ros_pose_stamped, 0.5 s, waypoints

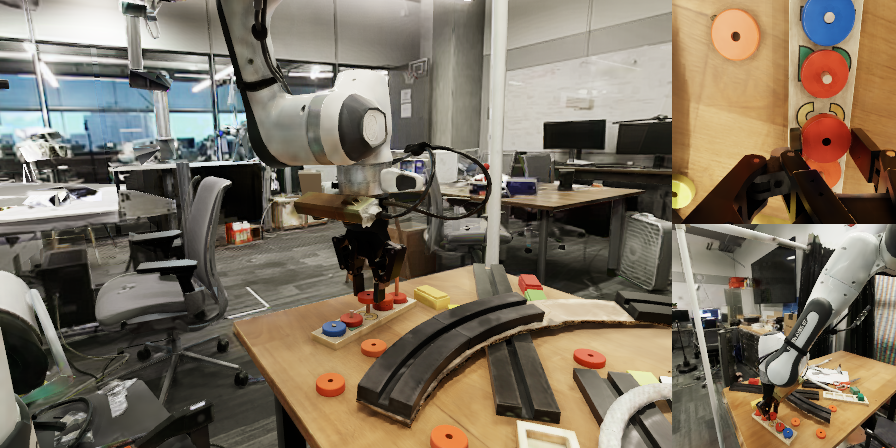R 512 160 52, 1 0 -100, -11 99 0, 36. Camera 68 -301 305, 62 76 -21, 77 -64 -2
pose: {position: {x: 0.5123, y: 0.1602, z: 0.0524}, orientation: {x: -0.056, y: 0.998, z: -0.002, w: 0.007}}
gripper: {position: 0.0359}

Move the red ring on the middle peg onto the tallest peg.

pose: {position: {x: 0.5706, y: 0.1669, z: 0.0950}, orientation: {x: -0.055, y: 0.998, z: 0.000, w: 0.001}}
gripper: {position: 0.0000}
